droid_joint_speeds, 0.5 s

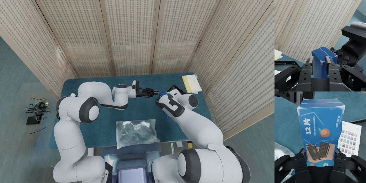R joints 11 -23 -18 -162 36 162 -114, 437 -289 221, 43 24 -87, 48 -87 0, 48. L joints 5 32 -32 -115 -96 111 71, 503 -211 272, -9 -99 4, -86 10 50, 24. Camera -80 -40 1192, 55 -2 -84, -4 -100 0

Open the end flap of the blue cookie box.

[0.00, -0.01, -0.01, -0.01, 0.00, 0.00, 0.01, 0.44, -0.01, 0.01, 0.00, 0.02, 0.00, 0.01, -0.01, 0.72]
